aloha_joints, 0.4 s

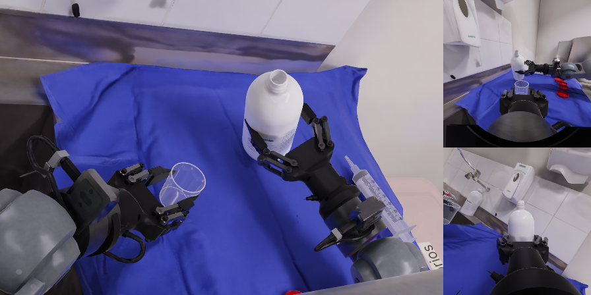R joints 92 -51 -135 96 11 24 -12, 528 -387 127, 96 28 3, 22 -82 53, 82. L joints 46 -70 19 -106 -17 26 15, 408 -199 99, 41 -87 -26, -91 -42 0, 47. Camera 4 213 702, 51 -55 -66, -34 -84 43
[0.807, -1.222, 0.331, -1.846, -0.294, 0.447, 0.260, 0.52, 1.610, -0.890, -2.357, 1.672, 0.185, 0.421, -0.215, 0.91]

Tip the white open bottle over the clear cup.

[0.807, -1.222, 0.331, -1.846, -0.294, 0.447, 0.260, 0.49, 1.583, -0.903, -2.357, 1.693, 0.013, 0.476, -0.149, 0.74]
